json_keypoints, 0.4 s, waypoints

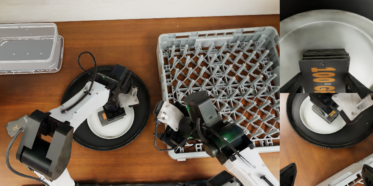R 201 -69 192, 30 60 -74, 89 -45 0, 78. L 295 98 46, 1 0 -100, -94 -34 -1, 49. Camera 23 -7 900, 37 1 -93, -3 -100 -2
{"right": {"points": [164.9, -140.9, 281.1, 157.7, -46.4, 192.6, 245.0, -91.0, 192.3]}, "left": {"points": [293.8, 97.9, 165.8, 262.5, 86.4, 45.6, 327.1, 109.8, 46.1]}}

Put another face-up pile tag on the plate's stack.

{"right": {"points": [164.9, -140.8, 281.0, 157.7, -46.4, 192.5, 245.0, -90.9, 192.1]}, "left": {"points": [292.4, 97.2, 165.3, 261.4, 86.1, 45.1, 324.9, 108.6, 45.5]}}
